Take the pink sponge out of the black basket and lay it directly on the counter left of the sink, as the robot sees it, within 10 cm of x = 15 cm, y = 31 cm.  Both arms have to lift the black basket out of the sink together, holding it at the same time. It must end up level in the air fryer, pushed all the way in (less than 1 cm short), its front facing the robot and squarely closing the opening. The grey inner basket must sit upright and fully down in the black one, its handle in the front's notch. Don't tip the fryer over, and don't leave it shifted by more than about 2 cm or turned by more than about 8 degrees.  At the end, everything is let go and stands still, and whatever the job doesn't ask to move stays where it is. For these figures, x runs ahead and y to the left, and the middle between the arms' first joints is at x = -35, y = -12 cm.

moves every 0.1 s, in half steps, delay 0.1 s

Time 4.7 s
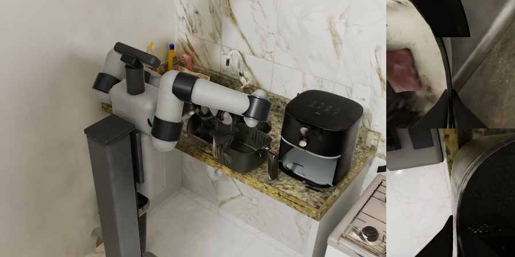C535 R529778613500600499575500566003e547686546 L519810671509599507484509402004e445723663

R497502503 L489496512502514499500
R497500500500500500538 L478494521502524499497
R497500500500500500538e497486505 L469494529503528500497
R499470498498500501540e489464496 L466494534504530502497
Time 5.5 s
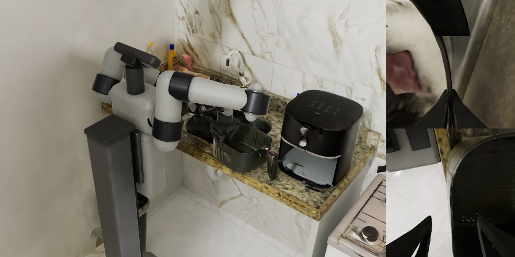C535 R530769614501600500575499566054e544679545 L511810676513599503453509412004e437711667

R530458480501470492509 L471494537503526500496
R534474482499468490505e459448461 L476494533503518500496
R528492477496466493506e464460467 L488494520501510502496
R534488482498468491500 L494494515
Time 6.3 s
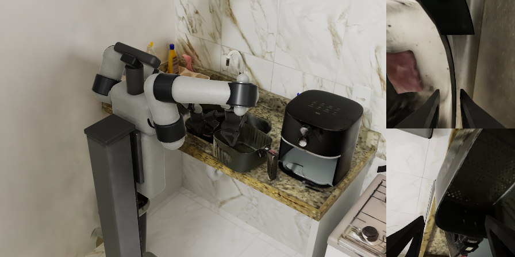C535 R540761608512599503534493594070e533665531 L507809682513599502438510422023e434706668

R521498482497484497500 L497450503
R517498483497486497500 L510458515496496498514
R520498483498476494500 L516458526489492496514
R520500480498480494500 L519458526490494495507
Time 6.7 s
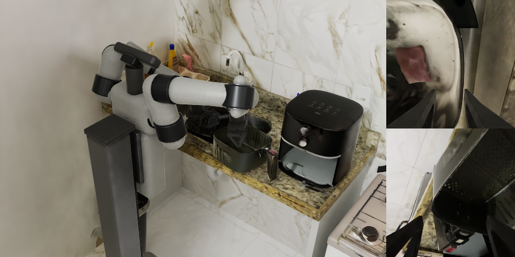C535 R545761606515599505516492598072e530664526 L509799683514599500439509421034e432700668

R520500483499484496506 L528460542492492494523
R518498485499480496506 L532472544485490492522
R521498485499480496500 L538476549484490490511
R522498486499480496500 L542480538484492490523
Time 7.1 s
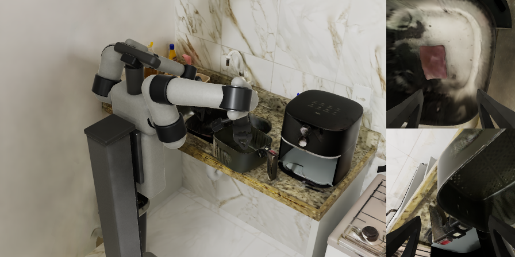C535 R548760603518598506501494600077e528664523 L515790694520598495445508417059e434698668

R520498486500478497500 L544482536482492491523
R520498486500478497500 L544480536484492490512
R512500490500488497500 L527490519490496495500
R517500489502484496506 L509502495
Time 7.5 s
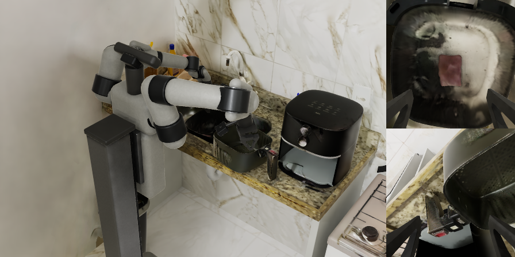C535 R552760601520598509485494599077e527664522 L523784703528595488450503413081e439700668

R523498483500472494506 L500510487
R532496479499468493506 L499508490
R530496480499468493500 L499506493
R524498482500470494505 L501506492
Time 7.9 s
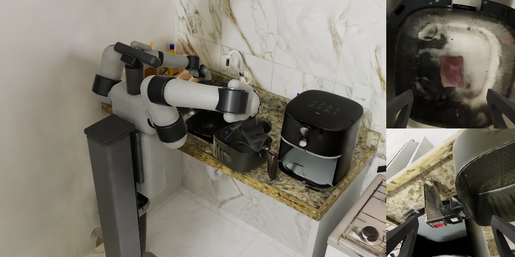C535 R557759599523596513464496593083e526664520 L524784704528595487451502413081e440700668

R521500485499476496500 L501506492
R517500486500482497500 L499504496
R508500491500490500500
R505500490500492500500
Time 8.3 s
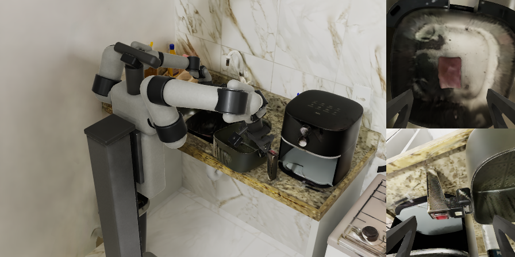C535 R561759597525595517449498586087e525663519 L524785703528595486451502413081e440701668

R506500492500490500500
R508500491500490500500
R509500489500490497500
R509498492500488497500
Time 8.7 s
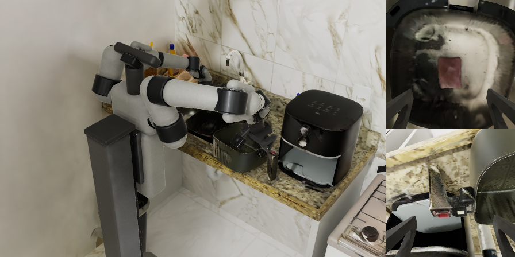C535 R563759596525595519442499581087e525663519 L524785703528595486451501413081e440701668

R508500491500490500500
R505500493
R499500496
R497500497
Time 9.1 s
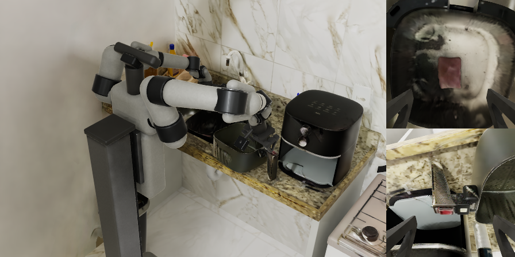C535 R565758595525595520437500578087e525663519 L524785703528595486451501413081e440701668

R497502497
hold
R497500497
R497500497
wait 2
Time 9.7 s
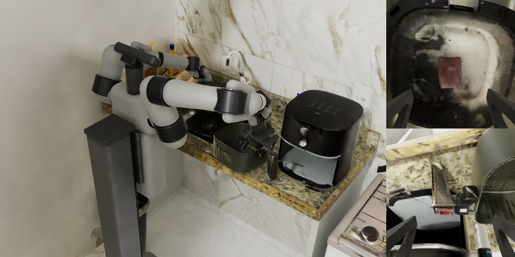C535 R564758595525595520437500578087e525663519 L524785703528595486451501413081e440701668

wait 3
R509516511 L490528506504500507500
R518534524500502503500 L480554514507500512500
R519540529 L476566509506500513500
R510542528 L480570504505500512500
R512546524500498503500 L485570507507500512500
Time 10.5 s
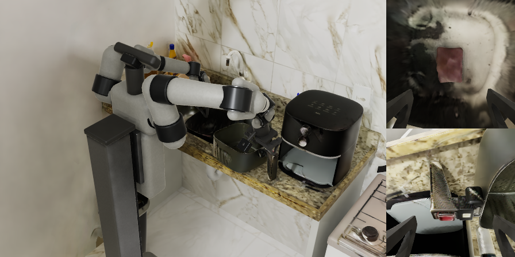C535 R568763597524595519439500579087e529664524 L520792705522597489450501413081e442704667

R511546519 L488564505506502510500
R507538515 L497566500504502505500
R503530513 L502570499503500503500
R505524512 L503566497503498503500
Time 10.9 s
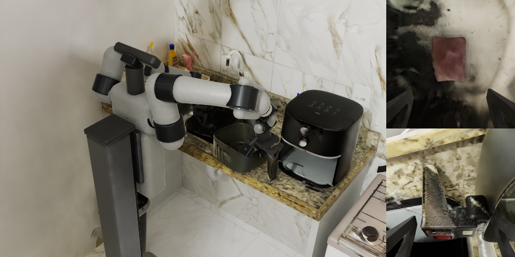C535 R570772600522596519439499579087e534667530 L517807707514599493450501414081e449711664

R503520510 L509568489
R503516510 L515568490
R502514509 L514566486
R502508509 L510542484
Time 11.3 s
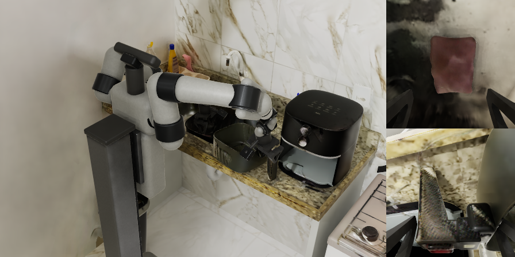C535 R571775600522596519439499579087e536669532 L518820709513599495451502413081e457719660

R501510510 L510536481
R503512510 L508534491
R502512509 L507536489
R501510507 L504538483
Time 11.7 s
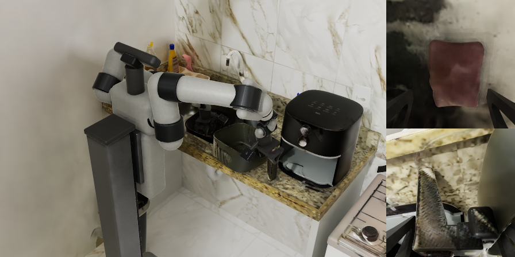C535 R571777601522596519438499579087e537670534 L518826708513599496451503413081e459726657

R502508509 L504528486
R502508509 L507520489
R502508509 L508514491
R501508507 L509512492
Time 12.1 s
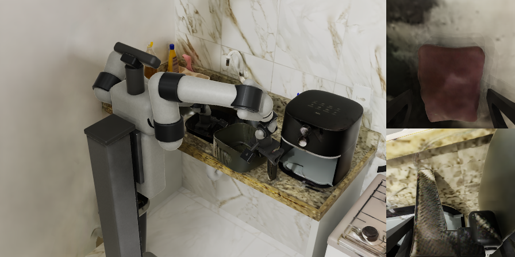C535 R572779601522596519438499579087e537671535 L518832707513599495451502413081e458734655

R501508507 L506514492
R502508509 L506514492
R502510509 L507514489
R501508507 L508508491
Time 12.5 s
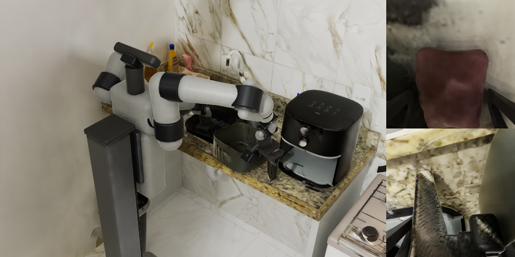C535 R572780602522596519438499579087e538671535 L519834707513599495451502413081e459738652

R500504506500498500460 L508504494500502500465
R500502506500498500460 L507500496500502500465
R501500507500500497460 L507498496499500498479
R500500506500500497460 L505500496499500498491
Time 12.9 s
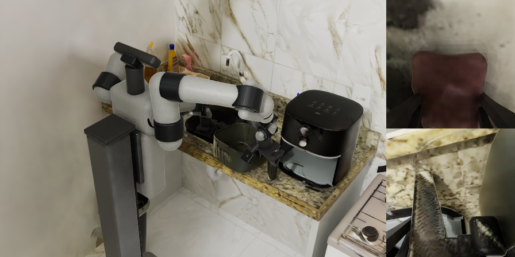C535 R572780602522596519438499579086e538672536 L519835706512599495450502413056e460739651

R500500506500500500460 L505500496500500500491
R501500504 L502500499500500500491
R498500504
hold
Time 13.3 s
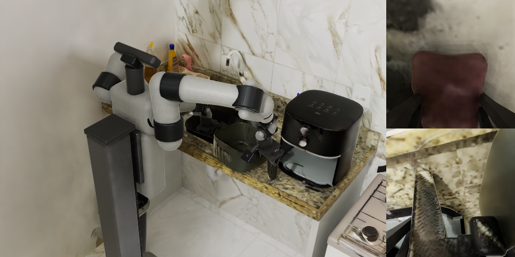C535 R572781602522596519438499579086e538672536 L519835706513599495450502413056e460739650

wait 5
R500492500 L511474504502500496490
R500492500 L500470500500500500490
R499488498 L483448517
R499480498 L473430533505494503490e441464547
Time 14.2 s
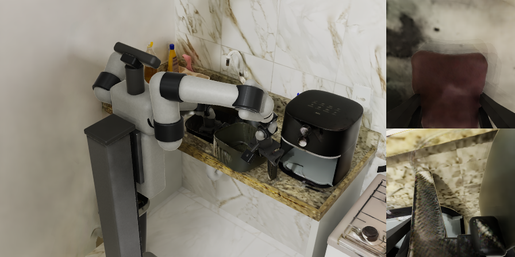C535 R572780602523596519438499579086e538672536 L523831701514599492448500414055e457737653

R499482498 L478450529504496502490e463468534
R503478503 L486448527
R501474504 L493434516
R500468506 L491426511
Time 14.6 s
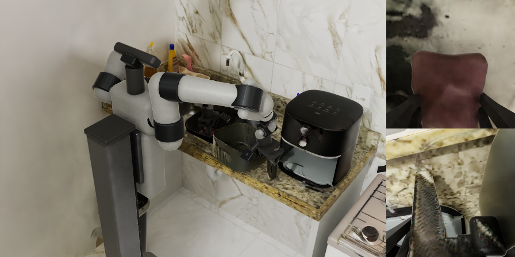C535 R572779601522596517438500579086e538671535 L521821704514599493450501413055e449733659

R501476504 L491448518
R499476508 L489450517
R498474510 L488440507
R495468512504498499490 L486430509
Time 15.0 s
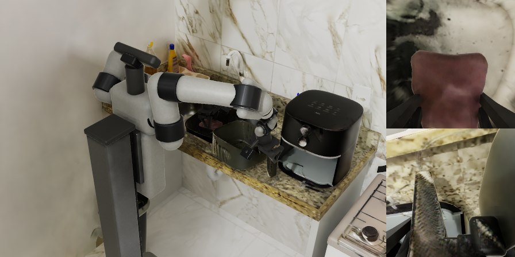C535 R571776601522596517438500579086e537669534 L521808704513599493450501414055e443728663

R499474511 L493446516
R496478517 L480452522
R490480522 L463450518500502503490
R483478530 L452442527
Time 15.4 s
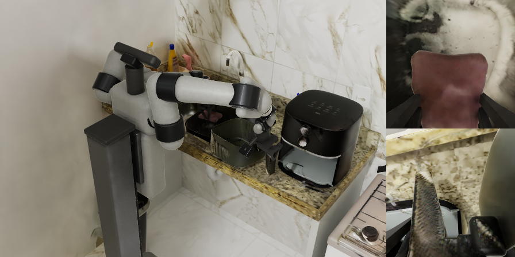C535 R569773602522596517438501578086e536668533 L519797705514599493449501414055e438723666

R492480525506498498490 L471456527
R493484526506498498490 L460474531503500500490
R490488529506498498490 L442484531
R484488534506498498490 L423486542501502502490
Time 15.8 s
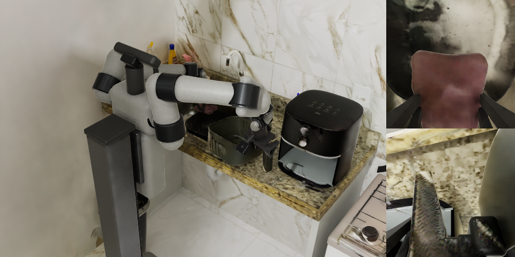C535 R567772605523596517437501578086e536668534 L513789709513599494447502415055e431718669

R488488529 L445492534
R489488527 L449496530
R489490527 L445498528500504500490
R483490533504498499490 L427500541501504502490
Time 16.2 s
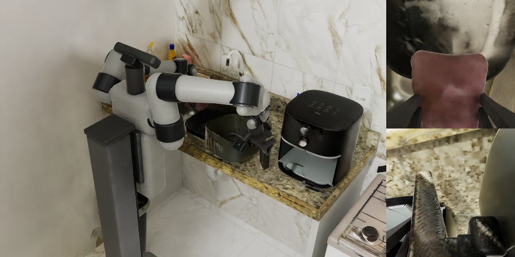C535 R564772608523596518437501577086e536668535 L503787714513599494445502417055e423716670

R486490527 L443500535
R488492526 L446500529498500501490
R489492527504500499490 L442500531499504498490
R483492533 L425500542
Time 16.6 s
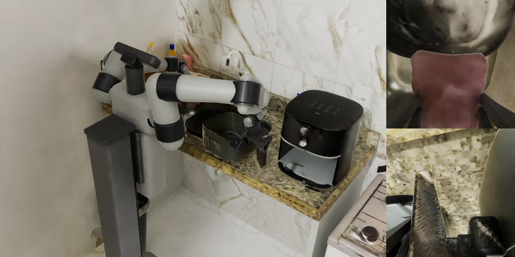C535 R562772612523595518436501577086e537668537 L493787719513599493442502418055e416714670

R485492529 L442500533
R488492526504496499490 L448500528501500502490
R489492527 L443500532500504500490
R486492533 L424500543501502502490
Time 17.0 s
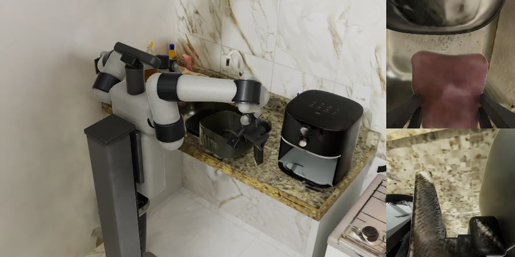C535 R559772615523595519435501576086e538668540 L483787724513599492440502420055e410712670

R488492529 L439500536
R489494527 L446500529501500502490
R490494529506498500490 L443498532
R490492535 L426498539500502500490
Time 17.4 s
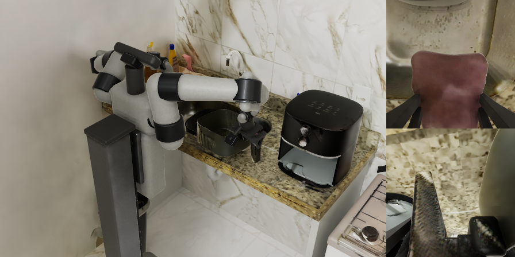C535 R557772619523595519434501575086e538669542 L472787730513599493438502422055e407711670

R492492528 L439500530
R493492526 L447500527
R493494529503498500490 L441500529500504500490
R494494536 L429498539
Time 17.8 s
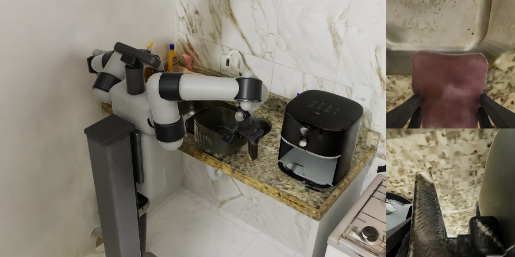C535 R554772623523595521433500574086e539669544 L463787735512599493437502423055e404710669

R496492527 L442500528
R495494531504498499490 L460518518500500503490
R495496541 L467536517
R494496555506498498490 L475548511
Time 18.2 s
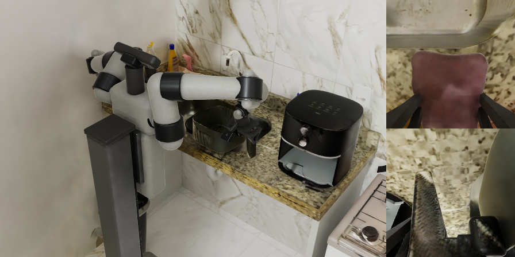C535 R553773628523595521432500573086e540671549 L452788741512599493435502424055e404711669

R492496556504496499490 L490550501
R496498551 L504528499500502497525
R497498549504498499490 L507506502502500496525
R497498549 L499494508504498499517
